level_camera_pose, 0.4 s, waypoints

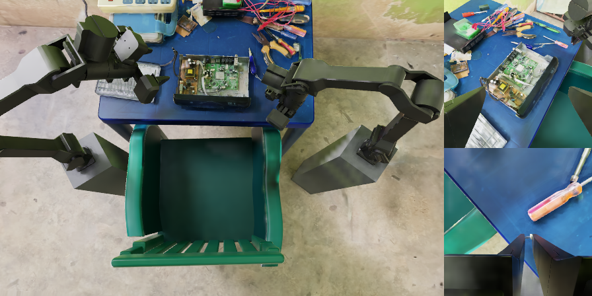R 208 862 322, 1 100 0, 62 -1 79, 6. L -170 629 358, 63 67 40, 53 1 -85, 86. Camera 897, -1 98 22, 100 1 0
R552715331501600500562499579006 L457657340563567540553501415086

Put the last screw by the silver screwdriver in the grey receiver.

R519703348478597513550500587001
